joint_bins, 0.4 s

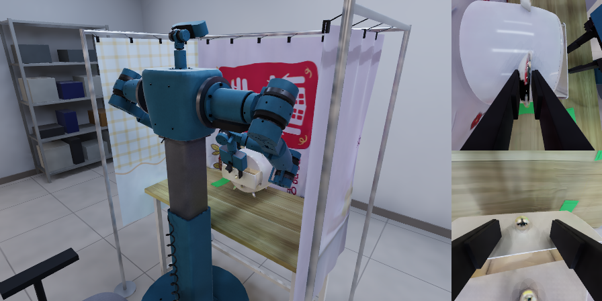R joints 142 -100 -2 104 31 -101 107, 333 1 156, 36 15 -92, 0 99 16, 60. L joints 34 94 -49 -87 -58 100 25, 462 73 266, 0 -53 -85, -100 -1 1, 12. Camera -692 -782 750, 72 60 -34, 64 -77 0

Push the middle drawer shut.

129 129 120 125 113 131 131 212 128 128 128 128 128 128 128 25
